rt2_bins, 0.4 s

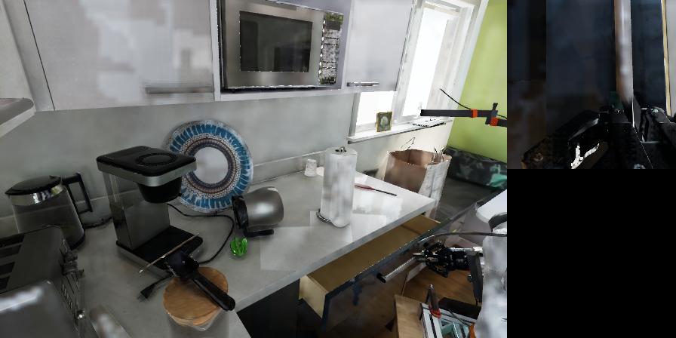R 85 -415 -79, 93 -10 -36, 32 -24 92, 16. Camera 324 535 568, 40 -84 -36, -90 -43 0

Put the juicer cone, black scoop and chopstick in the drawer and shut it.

0 106 141 128 128 128 128 255
